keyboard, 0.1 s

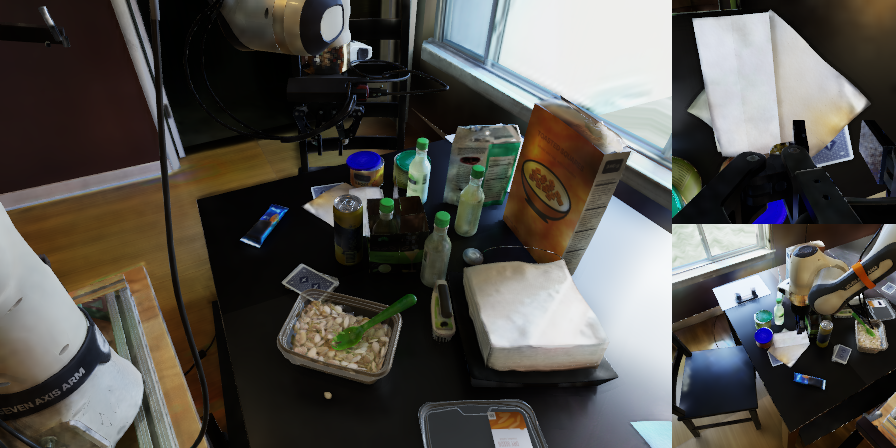R -29 448 760, -1 100 -1, -100 -1 6, 35. Camera 635, -2 65 76, 100 4 0

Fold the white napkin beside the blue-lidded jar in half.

-
